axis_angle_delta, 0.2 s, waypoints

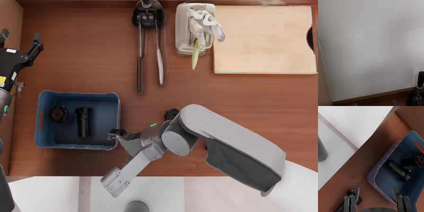R 318 -11 161, -11 57 -81, 74 59 32, 66. L 571 207 288, 96 -16 -23, -17 -99 0, 70. Camera 320 -111 849, 16 0 -99, 0 -100 0

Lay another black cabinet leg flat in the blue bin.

right position: 1.0 3.8 1.0; rotation: -0.41 -0.51 0.76 15.0; gripper: 6.6
